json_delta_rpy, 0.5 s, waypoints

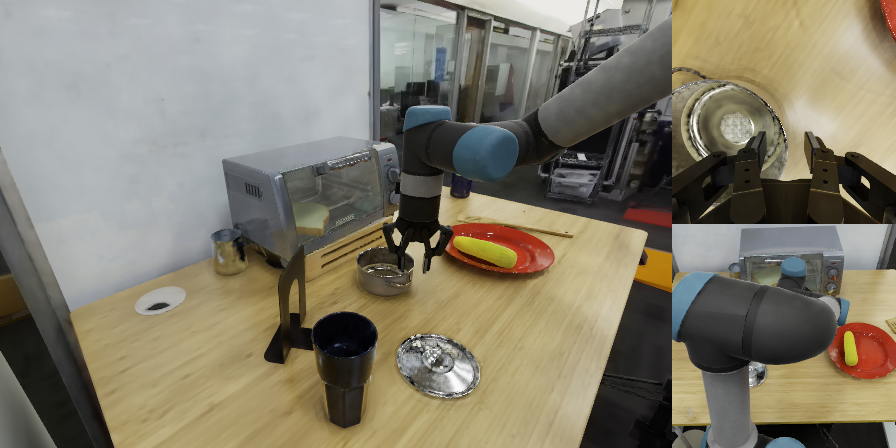R 502 3 54, 0 0 -100, -77 -64 0, 36. Camera 165 494 401, 70 -59 -41, -65 -76 -2

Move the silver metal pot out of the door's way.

{"arm": {"position": {"x": -0.6, "y": 0.2, "z": -7.2}, "grip": 0.00}}
